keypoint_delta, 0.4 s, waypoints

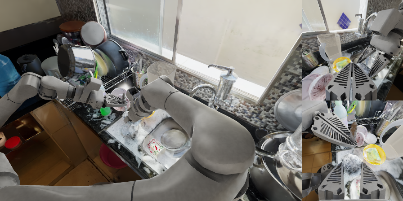R -95 663 536, -32 86 41, 79 0 62, 72. L -134 608 586, 85 49 20, 23 -1 -97, 2. Camera 930, 0 71 71, 100 0 0

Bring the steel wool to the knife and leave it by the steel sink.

R500569522525518470515519468 L512438540489507535486506524
